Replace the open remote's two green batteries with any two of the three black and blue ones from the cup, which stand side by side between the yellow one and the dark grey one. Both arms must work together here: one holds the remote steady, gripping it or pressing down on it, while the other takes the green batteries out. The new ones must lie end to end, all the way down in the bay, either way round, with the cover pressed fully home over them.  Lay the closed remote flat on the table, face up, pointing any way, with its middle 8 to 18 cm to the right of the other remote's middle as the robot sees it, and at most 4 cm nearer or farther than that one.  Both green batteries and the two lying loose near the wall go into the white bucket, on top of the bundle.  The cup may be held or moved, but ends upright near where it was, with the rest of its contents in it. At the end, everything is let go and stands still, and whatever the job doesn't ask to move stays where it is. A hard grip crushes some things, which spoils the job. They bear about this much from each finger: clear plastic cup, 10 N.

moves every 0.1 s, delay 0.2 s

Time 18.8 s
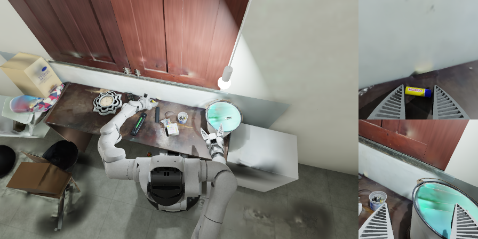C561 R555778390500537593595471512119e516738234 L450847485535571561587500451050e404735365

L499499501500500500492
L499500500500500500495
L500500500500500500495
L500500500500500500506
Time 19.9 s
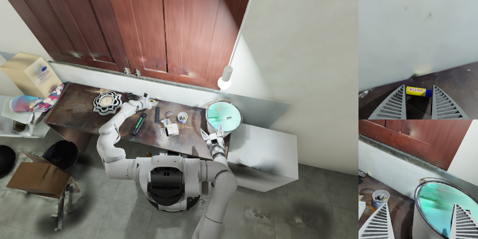C561 R554778390495538592594472517115e520742235 L451844485535570562587500450048e401734364

R483484505498473505485 L497441486
R484484506499472505490 L504436486500502501490
R485484507499472505484 L527447482500504501490
R487484507498473505490e585518552 L544459477500504501490e495502494
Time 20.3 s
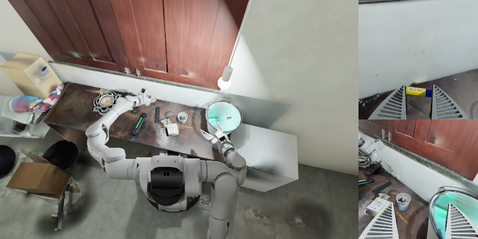C561 R548774389457540581583482553092e548761248 L451819479536570561586499450048e388727358

R488484506498473505484e583502550 L558470472500504501490e504512498
R489488503498472503490 L564482467499505500490
R489487504499472503484 L566483467499505500490
R485487505499472505490e565472552 L564477471499505500490
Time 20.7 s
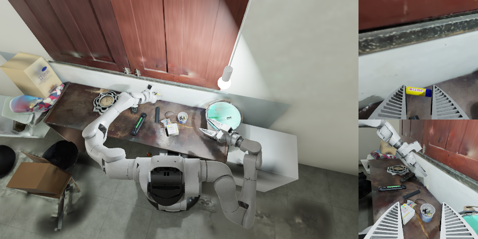C561 R542769389426538556557491582069e578765268 L471805470538570560584500446048e387727357

R483489505498473504483e568455549 L566477470499505500490
R483494504498473502489 L565474473500505500490e528515514
R475498505498473503481 L566473472500505500490e531514516
R469500507499474503487e534446574 L567476470500505499490
